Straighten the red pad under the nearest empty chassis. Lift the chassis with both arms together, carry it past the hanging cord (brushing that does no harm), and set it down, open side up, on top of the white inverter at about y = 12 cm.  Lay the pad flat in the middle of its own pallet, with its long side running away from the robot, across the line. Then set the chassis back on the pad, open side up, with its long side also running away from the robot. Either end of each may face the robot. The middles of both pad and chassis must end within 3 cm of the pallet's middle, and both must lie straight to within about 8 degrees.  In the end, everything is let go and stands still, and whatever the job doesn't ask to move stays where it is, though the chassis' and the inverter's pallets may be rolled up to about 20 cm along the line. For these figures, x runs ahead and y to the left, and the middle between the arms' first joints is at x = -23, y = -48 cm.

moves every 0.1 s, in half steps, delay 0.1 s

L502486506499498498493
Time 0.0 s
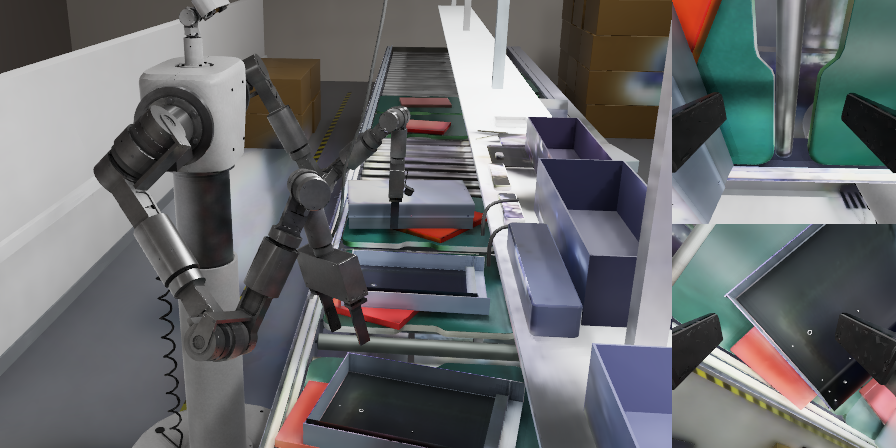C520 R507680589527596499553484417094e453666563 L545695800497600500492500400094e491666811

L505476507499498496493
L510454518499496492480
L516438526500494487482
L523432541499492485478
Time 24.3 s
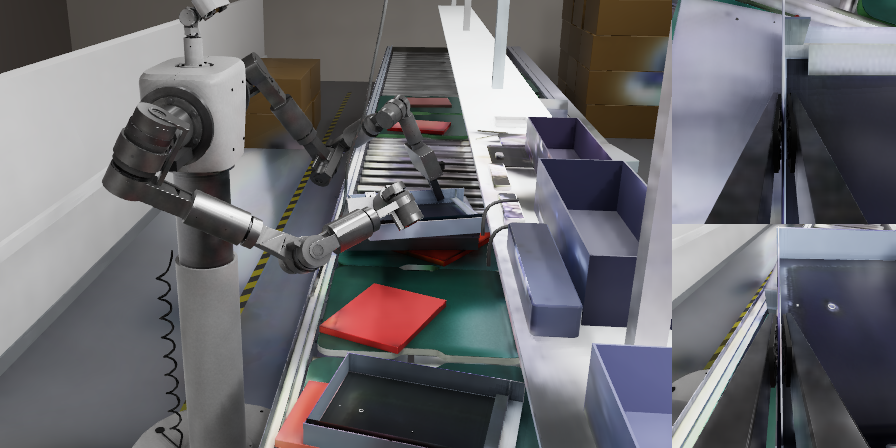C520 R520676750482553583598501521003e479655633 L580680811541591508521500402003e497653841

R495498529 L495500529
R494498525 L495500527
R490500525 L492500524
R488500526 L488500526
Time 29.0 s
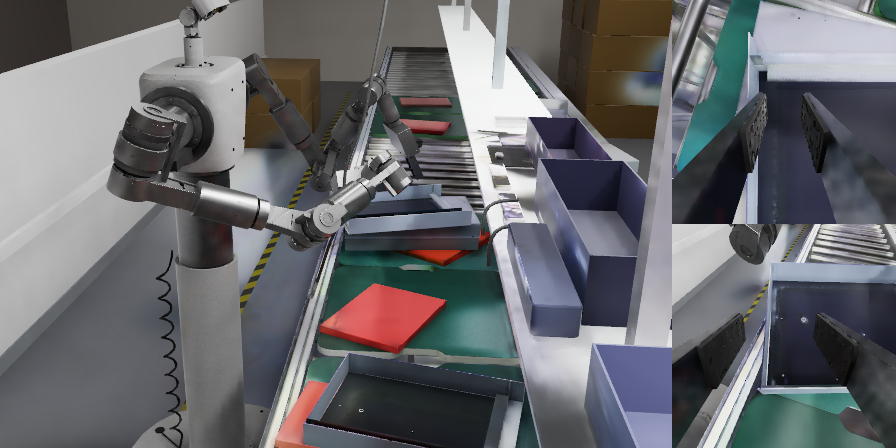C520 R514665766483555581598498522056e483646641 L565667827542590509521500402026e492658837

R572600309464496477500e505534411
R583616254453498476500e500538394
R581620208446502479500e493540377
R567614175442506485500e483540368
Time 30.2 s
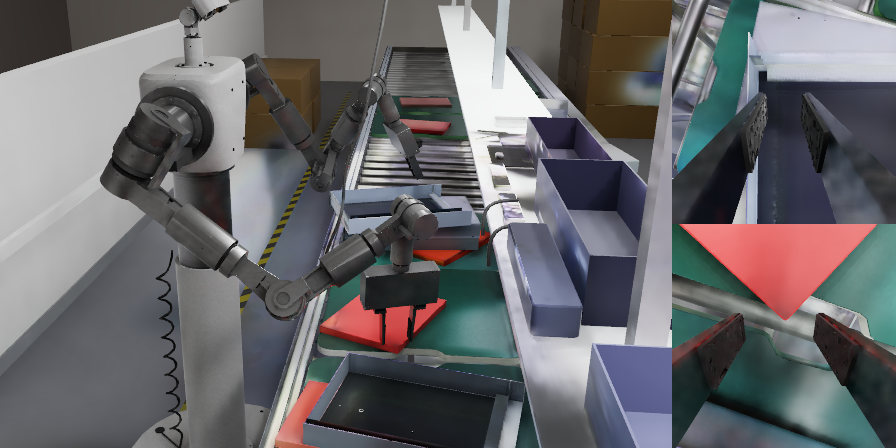C520 R533705631498599510598500521056e476661589 L565667826542590509521500402026e492658837

hold
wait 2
L500492487499500503500
L500484475
L500466447498496507493
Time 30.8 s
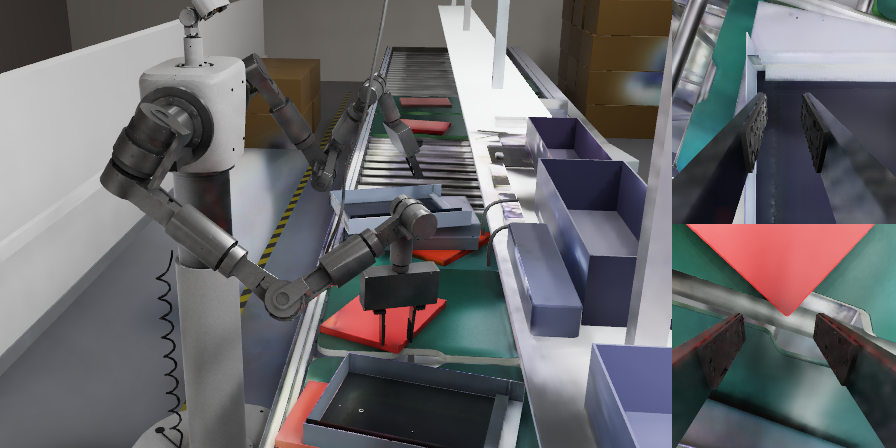C520 R533705631498600510598500521056e475661589 L565666825541591509521500402026e494657835

L498452422497494510493
L499444413497494510493
L499446413497494510494
L500442409495494510492
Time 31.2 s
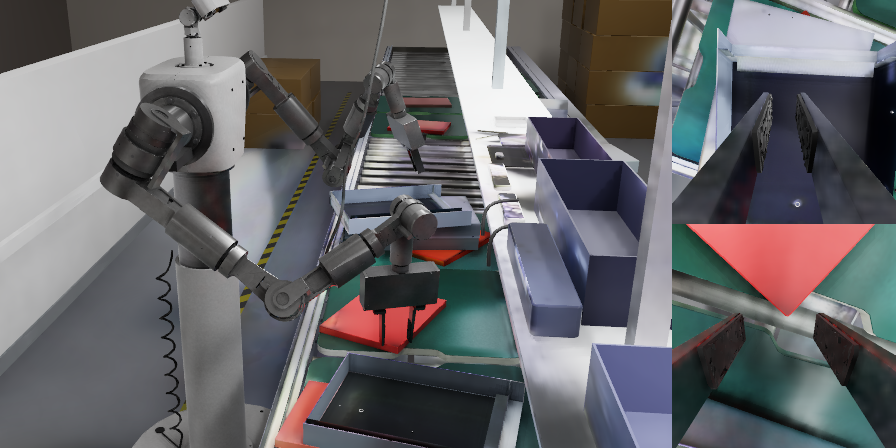C520 R533705631498600510598500521056e475661589 L564657810534594509526500403017e506649821

L498440405496494512494
L499442407498494511495
L498444411497494510500
L496444412495494510500
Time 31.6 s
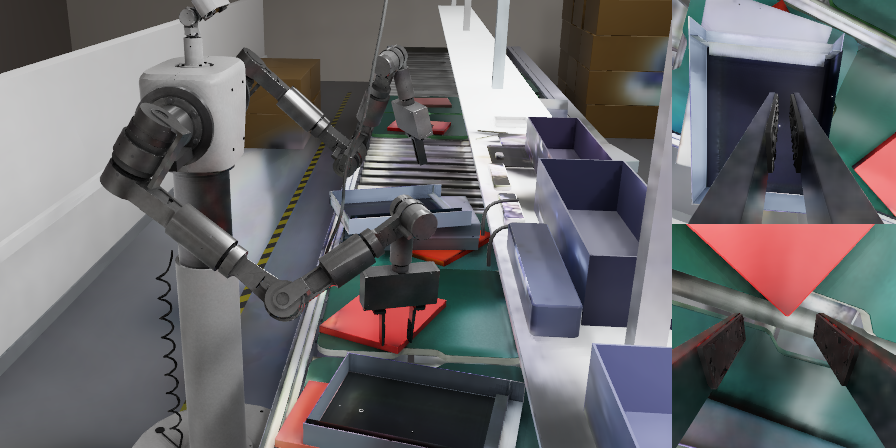C520 R533705631498600510598500521056e475661589 L563645791525596508531500405007e516637803

L496444412495494510500
L499460437498498507494
L499474462499498504494e512466487
L498488484e508482506
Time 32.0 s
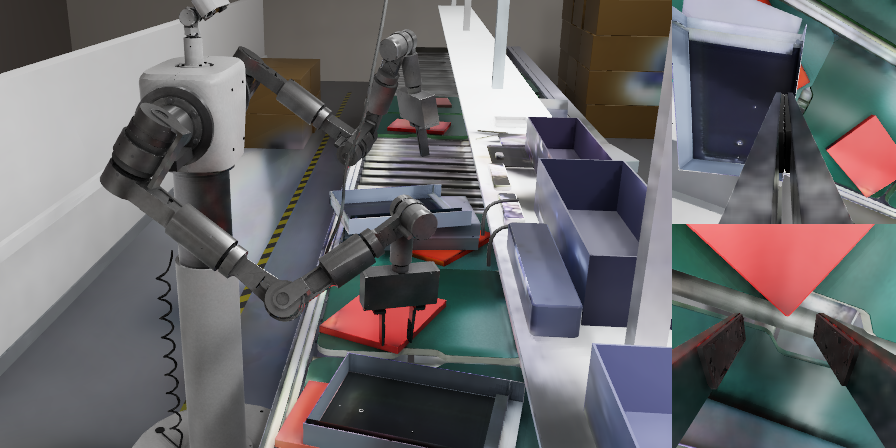C520 R533705631498600510598500521056e475661589 L563636775519598506534500406000e520627789

L501496497
hold
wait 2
L498518488e495512498
L491566457501496502500e478546486
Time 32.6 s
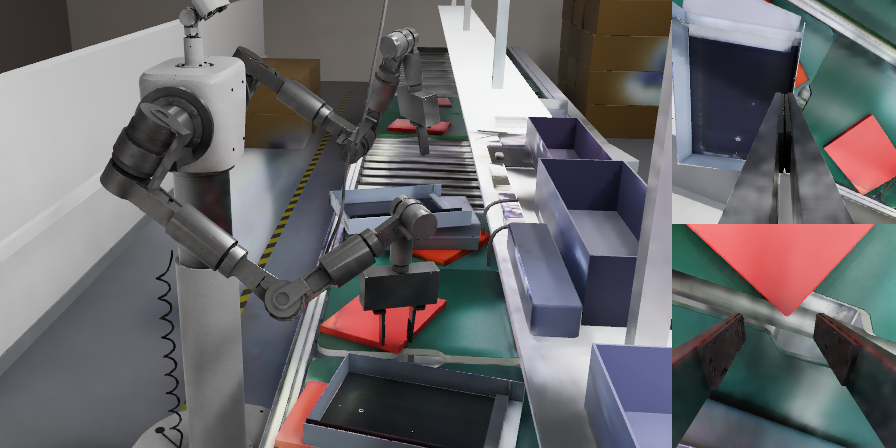C520 R533705631498600510598500521056e475661589 L563635774518598507535500406000e520627789

L474628414502494506500e456586471
L447678374503494508500e430616459
L412706347496494508500e407630454
L372710331491496510500e388630453
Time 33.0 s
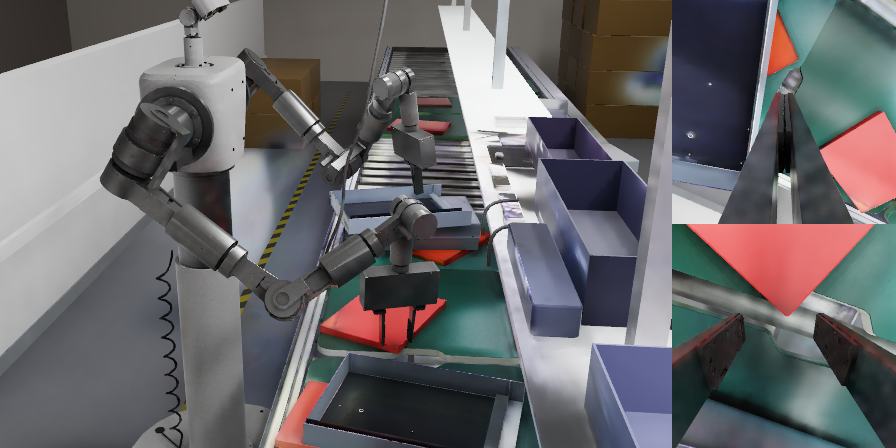C520 R533705631498600510598500521056e475661589 L555664754515599508540502408000e509643783

L342694331488496513500e380616454
L335658346484496514500e383594459
L355610378485498512500e402568469
L403562424490500508500e438540480
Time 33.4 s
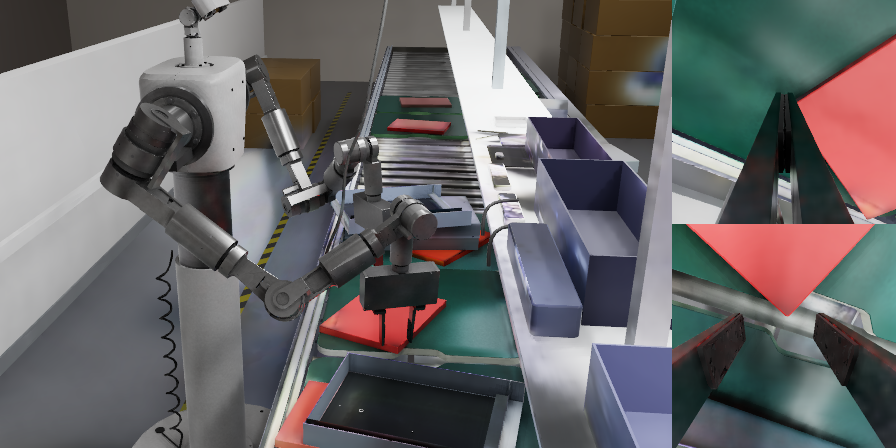C520 R533705631498600510598500521056e475661589 L525701721506600499543497410000e488665775

L460522472e474516492
L492504494
hold
hold
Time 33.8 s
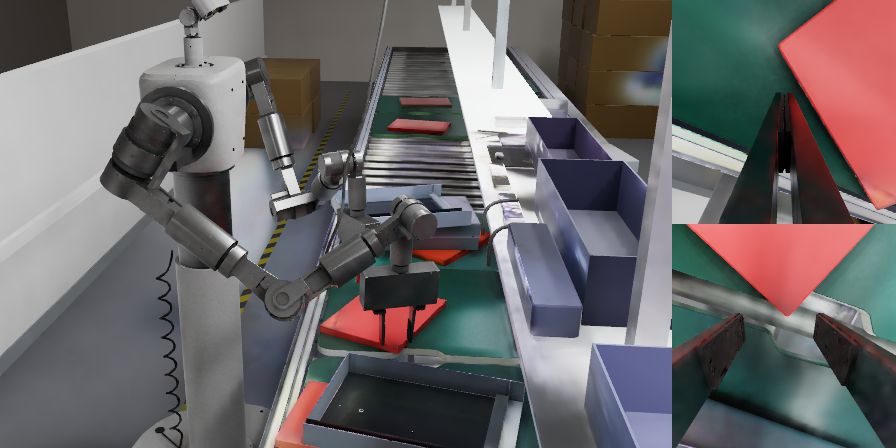C520 R533705631498600510598500521056e475661589 L516706714504600496543495410000e481670772

hold
R501506504 L501508502
R503514508 L501514504
R505520509500498500500 L502520506
R504526511 L500526506e507506525
R503518509 L499520504e510502522
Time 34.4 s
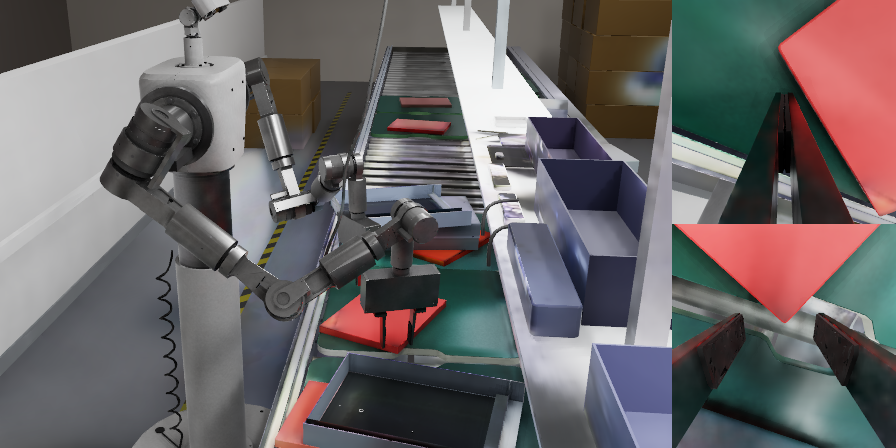C520 R534708632498599510598500522056e475661590 L517709714504600496543494410000e481670774

R501516508 L505518502
R499520509500498500500 L508520497
R496514514 L511514496
R495506517500502500500 L516504497
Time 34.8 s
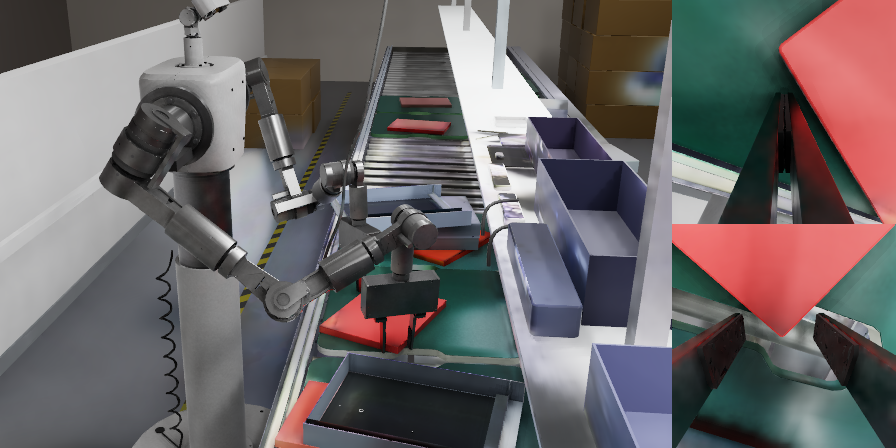C520 R534712634498600510597500523056e474663591 L518713714504600496543494410000e482671777

R496502512500508500500 L522500503
R496502508500510500500 L526500508501502497500
R498500507502510499500 L528500507502502495500
R498500507500510500500 L529500509503502497500e526486512
